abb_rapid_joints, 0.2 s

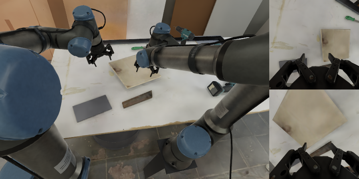R joints -68 -94 -121 -52 98 46, 470 -221 115, 1 15 -99, -41 -90 -14, 88. L joints -102 -97 -108 -53 83 -31, 513 24 188, 17 -17 -97, 28 -93 21, 88. Camera -116 7 748, 58 -18 -79, -18 -98 9
T_ROB_R: MoveAbsJ [-68.4,-94.1,-120.6,-51.6,97.8,45.7], vmax, fine, tool0;
T_ROB_R: g_MoveTo 87.6;
T_ROB_L: MoveAbsJ [-102.0,-97.0,-107.6,-53.4,82.6,-31.2], vmax, fine, tool0;
T_ROB_L: g_MoveTo 87.5;

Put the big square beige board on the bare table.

T_ROB_R: MoveAbsJ [-74.8,-102.5,-110.6,-54.9,101.4,20.5], vmax, fine, tool0;
T_ROB_L: MoveAbsJ [-105.9,-105.4,-102.7,-51.2,80.9,-37.7], vmax, fine, tool0;
